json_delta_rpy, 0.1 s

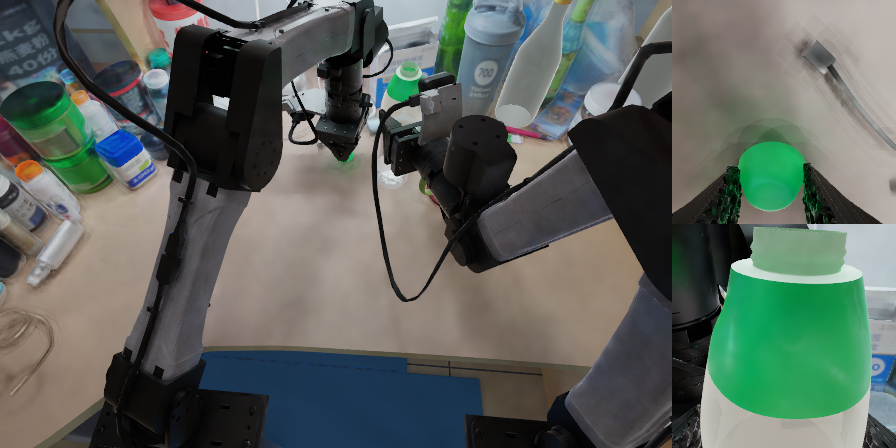R 421 -33 152, 91 42 -6, 42 -91 0, 60. L 455 59 35, 3 1 -100, 97 -22 2, 33. Camera -45 7 557, 54 8 -84, 9 -100 -4

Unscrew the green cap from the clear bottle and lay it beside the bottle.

{"right": {"grip": 0.22}, "left": {"position": {"x": 0.2, "y": -0.1, "z": -2.6}, "grip": 0.00}}
